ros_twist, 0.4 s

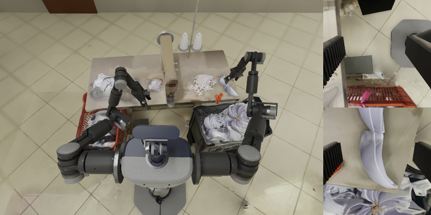R 679 -536 98, 20 -6 -98, 31 -94 12, 74. L 412 68 203, 1 -36 -93, -100 -3 1, 65. Camera -177 -26 1200, 49 1 -87, 1 -100 -1

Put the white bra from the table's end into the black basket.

right_twist: {linear: {x: 0.011, y: 0.010, z: -0.036}, angular: {x: 0.00, y: 0.02, z: 0.02}}
right_gripper: {position: 0.074}
left_twist: {linear: {x: 0.000, y: 0.000, z: 0.000}, angular: {x: 0.00, y: 0.00, z: 0.00}}
left_gripper: {position: 0.066}
